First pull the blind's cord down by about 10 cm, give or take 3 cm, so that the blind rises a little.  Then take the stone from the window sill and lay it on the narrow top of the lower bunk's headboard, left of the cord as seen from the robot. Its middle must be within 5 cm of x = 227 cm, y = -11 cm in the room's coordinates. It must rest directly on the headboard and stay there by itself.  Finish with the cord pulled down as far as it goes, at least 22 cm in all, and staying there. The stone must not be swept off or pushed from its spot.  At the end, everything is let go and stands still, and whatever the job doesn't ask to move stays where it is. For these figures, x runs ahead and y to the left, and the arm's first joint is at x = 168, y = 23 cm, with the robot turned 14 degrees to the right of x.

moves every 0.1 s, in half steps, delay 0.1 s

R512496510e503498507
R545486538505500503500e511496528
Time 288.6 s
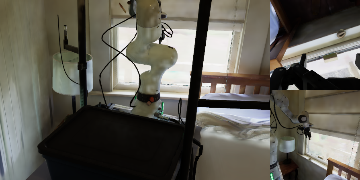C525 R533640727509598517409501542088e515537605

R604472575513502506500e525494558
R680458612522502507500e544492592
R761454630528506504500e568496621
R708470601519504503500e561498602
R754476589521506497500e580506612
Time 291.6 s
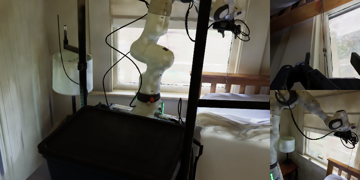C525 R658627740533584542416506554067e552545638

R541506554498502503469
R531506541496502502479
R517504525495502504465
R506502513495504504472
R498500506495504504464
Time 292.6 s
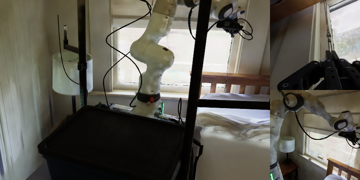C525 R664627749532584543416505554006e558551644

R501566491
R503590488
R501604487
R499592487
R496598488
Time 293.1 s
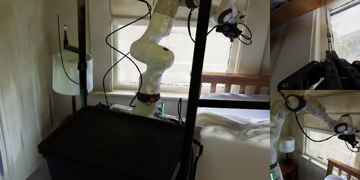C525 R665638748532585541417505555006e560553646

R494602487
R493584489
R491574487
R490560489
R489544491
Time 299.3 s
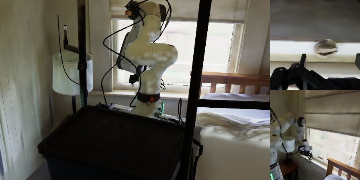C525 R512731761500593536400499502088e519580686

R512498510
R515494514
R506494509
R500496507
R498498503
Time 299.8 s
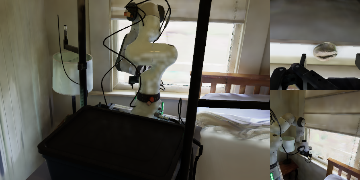C525 R514731762501593537400500502088e517581686

R496498502
hold
R497500498
R495500497
R497500498
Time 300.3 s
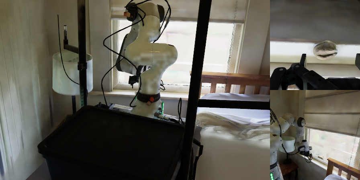C525 R514731763501593537400500502088e517582686

hold
hold
hold
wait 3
R501522517
R502546534
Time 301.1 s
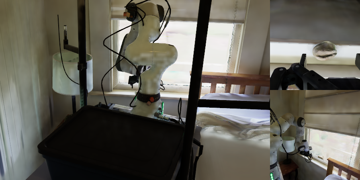C525 R514731763501593536400500502088e517582686

R504548535
R504564543
R504576545
R503574544
R502568539
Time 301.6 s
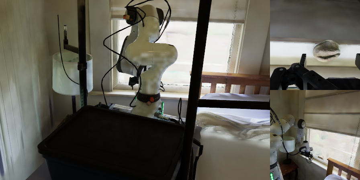C525 R515739769500593536400499502088e516589689

R501554532
R499542523
R499532516
R500524512
R500522507503502499491
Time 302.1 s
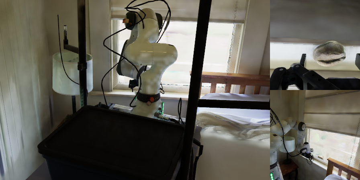C525 R515743772500593536400500502088e516594691

R501520506503502499491
R501520503503502499488
R501520503501500498495
R501518503501500498460
R502514504503500499460
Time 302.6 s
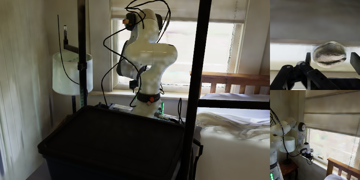C525 R515745773500593536400500502066e515596691

R502508504503500499460
R502502504503500499460
R501488498503502499460
R502474497501502498460
R503438488
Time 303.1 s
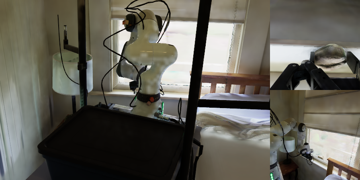C525 R515745773501593537400500502061e515595691

R503400481
R504366467
R507342452
R507334436
R507372436493502503490
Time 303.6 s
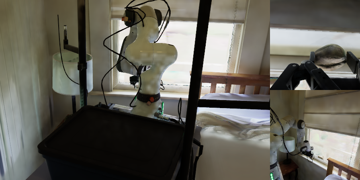C525 R515729774502592540400501502061e514585687

R507378426493502503490
R509378423493502503490
R510370421492502502490
R507382426492500502490
R501394434493500503490
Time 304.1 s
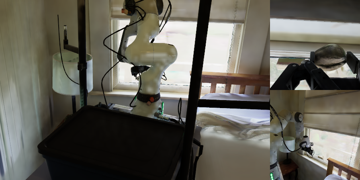C525 R518711768503592539400502502061e514569678

R498426444494500506490
R498454451494502506490
R501472458495502504490
R501482465495502504490
R500482469
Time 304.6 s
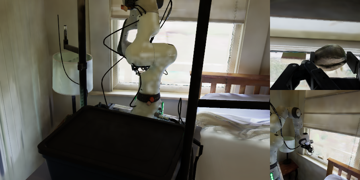C525 R517704764502592539400501502061e513561671

R500480474
R498478477
R496480483
R496486491
R496494495
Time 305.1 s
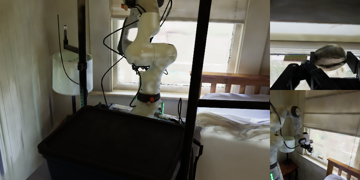C525 R518701761501593537400500503061e514559669

hold
R499506502
R500508504
R501506506
R503506507
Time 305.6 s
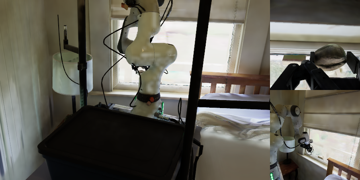C525 R517701760500593537400500502061e514558668

R503506507
R503506507
R503506507
R503506507
R502504508
R502502508
R502500508
R501500506
hold
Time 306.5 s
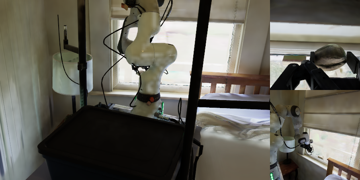C525 R517702761501593537400500502061e514558669

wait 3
R528494508501504498490e506498499
R605478521499512497490e532494499
R716456532498526499490e567488495
R697460525498522499490e561488494
R775438510496530502490e587482482
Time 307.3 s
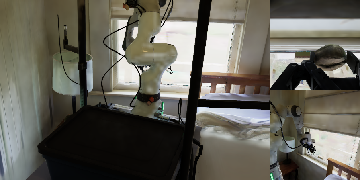C525 R538699765506592538401502512061e520558669

R830416479498538503490e602474465
R750426476497530505490e579474465
R785410441498532506490e588470451
R784404410498532506490e581470443
R701426426498522506490e555476454
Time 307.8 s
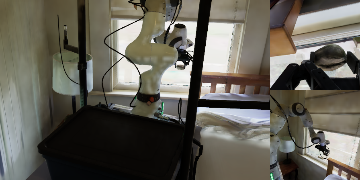C525 R597686759515592535406502535061e537556665

R683430412498522506490e549478453
R622446430498516506490e531482463
R563464457498508506490e514486474
R517478480
R489488495
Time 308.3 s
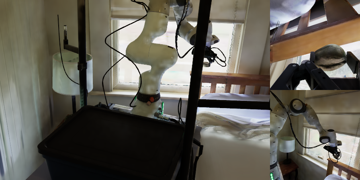C525 R626677747518592534411501545061e546554660

R479492499
R481492497
R483492497
R486490496
R492490495
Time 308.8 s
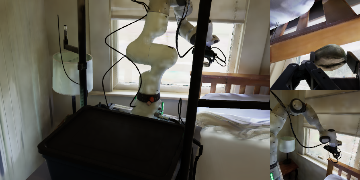C525 R624677748516593534410500544061e546554659

R497492493
R498496492
R501500491
R498504492
R497504493
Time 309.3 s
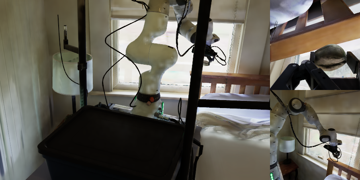C525 R624676747516593533410499544061e545553658

R498504496
hold
hold
hold
hold
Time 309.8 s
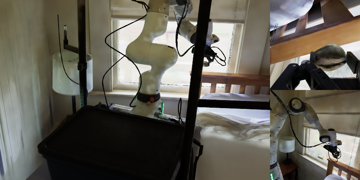C525 R623677746515593533410499544061e546554660

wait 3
R505526510
R506552520
R508572529
R513588536
R519582538
R523568538
R525548535
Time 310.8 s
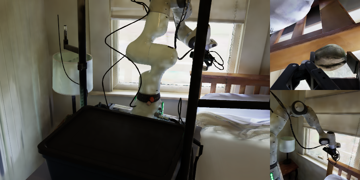C525 R622687748516594531410500545061e547558663

R523534531
R521522527
R517518525
R517516522506500499520
R515516521506500499520
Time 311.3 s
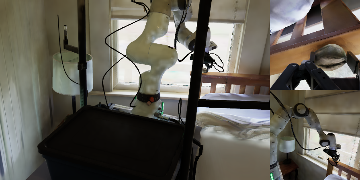C525 R623689750516594531411501545061e549561666

R513518520506498499520
R512520519504498500512
R511502509
R510480499
R511438486501500498500
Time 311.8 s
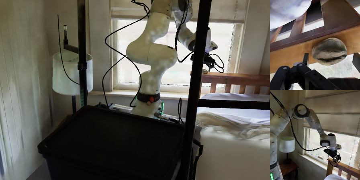C525 R625690751517593533410500545081e549561665

R514402474501502498500
R528380459504502498500
R535372449504504498500
R542380437504506498493
R547394433504508498493
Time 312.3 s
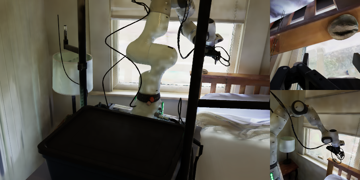C525 R636671749523590538412503547078e548556660

R551404435504508498492
R552410436504508498500
R556410438504508498494
R558410442504506498500
R547420452503504499495
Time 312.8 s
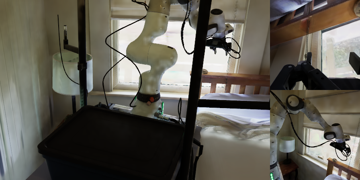C525 R651653741532585541416506554067e548550652

R536434461503502499500
R514458474
R496480483
R486494489494496506500
R482498491494496506500
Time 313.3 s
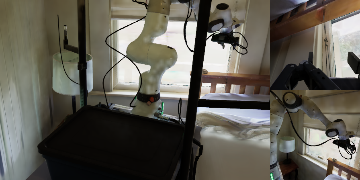C525 R658645737535583543418506556066e549548648

R483498489494496506500
R486496491
R488494493
R490496496
R492498497
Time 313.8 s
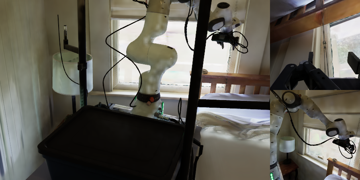C525 R656645736533585541416506554066e548548648

R494502498
R495506497
R498506496
R499504497
hold
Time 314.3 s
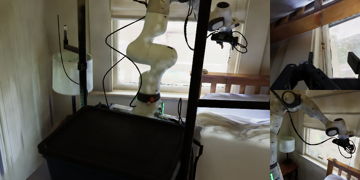C525 R655645736532585541416505555066e548548648

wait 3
R519498522
R537500542
R550500560501500498487
R559506571500500500487
R555514563500502500473
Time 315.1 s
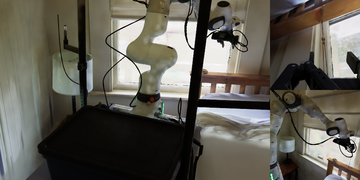C525 R659643741533585542416506554052e549549650

R551518554499502502483
R539520539499502502466
R530516528501500503476
R524514522501500503469
R519512519501500503479
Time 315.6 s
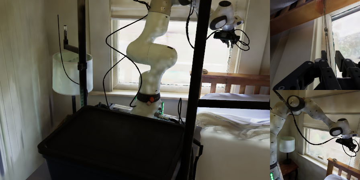C525 R663644745534585541417507555009e551553654

R517512518501500503486
R514512519
R510538521
R508564517
R506586506
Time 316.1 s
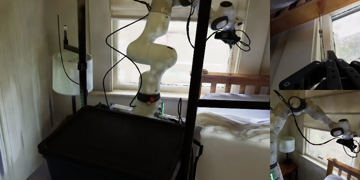C525 R663649746532586540417504555001e554556657

R511592498
R513590494
R513586491502498494500
R511582490502498494500
R511580490503498492500
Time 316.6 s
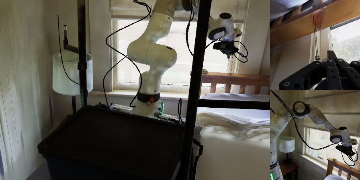C525 R663666746530587540417503555001e559562661

R511580490503498492500
R510582492503500492500
R511566493503500492500
R513548494501500491500
R514522497501498491500
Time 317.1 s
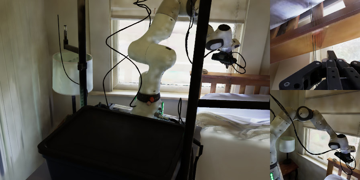C525 R662682745530586541417503555001e564567663

R514504497501498491500
R511492498503498492500
R510490495503500492500
R509492494500500493530
R506496494499500494530
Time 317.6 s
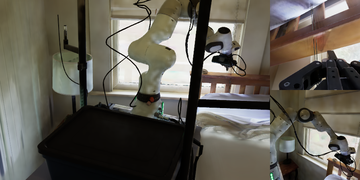C525 R664683745531585541417504555004e565569664

R494488487499500497540
R486482477499500497537
R469462459498500499540
R450444440498500499540
R438432430499500502540
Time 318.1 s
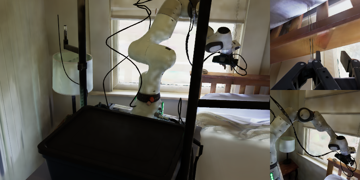C525 R664681743534585541417506555051e564567662

R429426425499498502537
R439444440499498502528
R449464454498500503519
R461484468498500503509
R470496476
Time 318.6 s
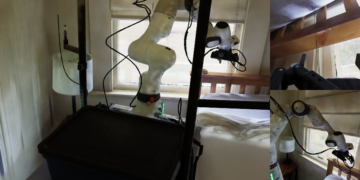C525 R659672736533584542417506555088e559558656

R476500482
R479498484
R481494488
R488490490
R495490492
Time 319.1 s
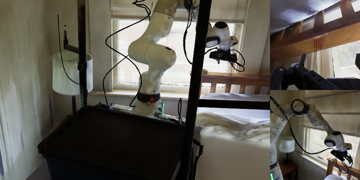C525 R655672734532585541416505555088e558557655

R499494494
hold
R502504501
R503504502
R502504504
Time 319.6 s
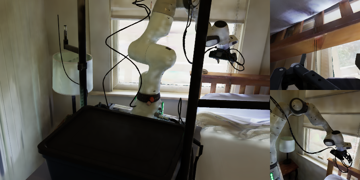C525 R655671733533585541417505555088e557555654

R504504505
R504504505
R505504503
R505504503
R505504503
R508488505
R512474507
R518444513500498500495
R520420517500496500495
R519402519499496502492
R517390518
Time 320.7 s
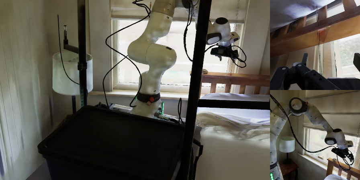C525 R659663735535585541417507555083e555554654

R521396523501496503487
R524406529501496503492
R526434533498496503479
R526460533498496503487
R525480532496498502490
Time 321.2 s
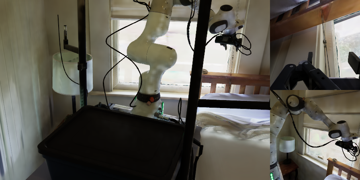C525 R664646740534584542416506554057e553552652

R525494528
R522502521
R520506520496498502492
R519504519496498502491
R519504519496498502494
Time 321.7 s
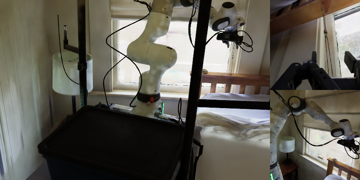C525 R667645744534584542416507554048e554554654

R519502519
R520502517
R516504512496498502490
R514504509496498502490
R511504505496500502479
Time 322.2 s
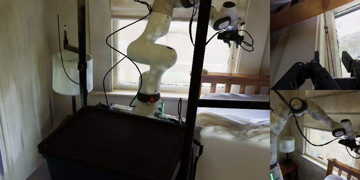C525 R668645747534584542416507554038e555556656

R510504504496500502486
R508502503496500502473
R508502503496498502483
R508502503499498502476
R506502502499500502486
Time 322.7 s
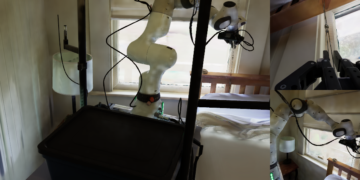C525 R669645747533585541416507553006e556557657

R504502500500500500495
R500502500500500500495
R497502501500500500495
R497502501
R497502501
R497502501
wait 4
R497502501
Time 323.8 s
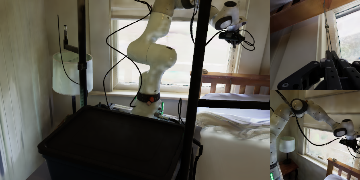C525 R670645747533585541416507554006e557558657

R497502501
R497502501
R497530498
R495558497
R496584495
R500600493
R503608492
R503608492
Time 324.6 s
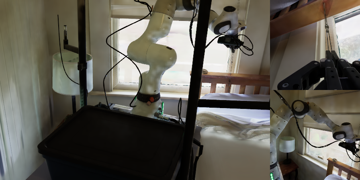C525 R669658746532586540416506554006e560561659

R503604492
R503602492
R503600492
R503598492
R504582493
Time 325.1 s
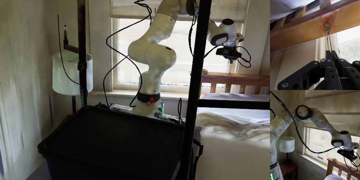C525 R668674745531586540416505554006e564567662

R506564494
R509540494
R512520496
R508522495
R507522497
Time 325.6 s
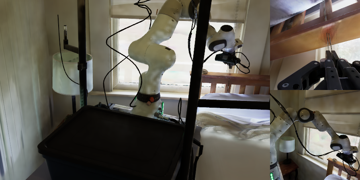C525 R668680745532586541416506554006e567570663

R507522497499498497525
R507522497499498497525
R499512487499498497540
R496486481500500496533
R483446468503500495540
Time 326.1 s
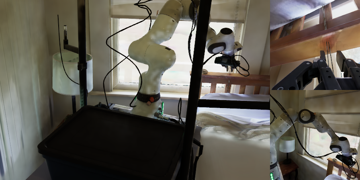C525 R667686744531586540416506553036e567570663

R465416450504500498540
R451404436503500499540
R439396428503500499534
R446412440503498499524
R455434455503498499515
